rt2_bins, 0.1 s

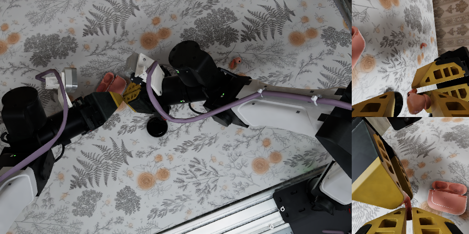R 332 18 93, 30 85 -43, 85 -45 -29, 5. L 334 47 94, 22 -89 -39, -15 -43 89, 33. Camera 133 -6 762, 18 -8 -98, -36 -93 1

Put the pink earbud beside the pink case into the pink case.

0 128 128 128 128 128 128 255 128 128 128 128 128 128 166
